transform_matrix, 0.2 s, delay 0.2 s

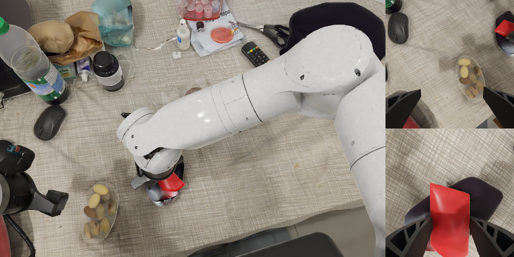R 292 44 51, -1 -1 -100, 44 -90 0, 41. L 293 274 204, 20 -15 -97, -60 -80 0, 89. Camera 101 27 879, 33 -9 -94, -26 -96 0
right matrix: 0.896 0.444 -0.007 0.292 0.444 -0.896 -0.007 0.044 -0.009 0.003 -1.000 0.051; gripper: 0.041
left matrix: 0.777 -0.598 0.197 0.293 -0.579 -0.802 -0.150 0.274 0.248 0.003 -0.969 0.204; gripper: 0.089

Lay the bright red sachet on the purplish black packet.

right matrix: 0.899 0.439 -0.012 0.292 0.438 -0.899 -0.006 0.043 -0.013 0.000 -1.000 0.050; gripper: 0.060
left matrix: 0.777 -0.597 0.198 0.293 -0.578 -0.802 -0.149 0.274 0.248 0.002 -0.969 0.204
